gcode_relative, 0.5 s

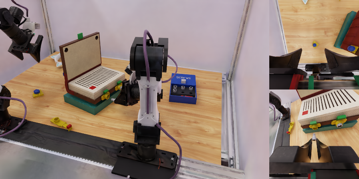R 215 -119 70, 22 94 -25, 93 -28 -25, 16. L 257 327 186, 58 -1 -82, -1 -100 0, 89. Camera -556 -440 623, 81 26 -52, 30 -95 0

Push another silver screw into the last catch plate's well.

T1 G91 G1 X3.6 Y4.0 Z-0.2 A-0.1 B-0.3 C-0.3 S0.0
T2 G91 G1 X0.0 Y0.0 Z0.0 A0.0 B0.0 C0.0 S89.7
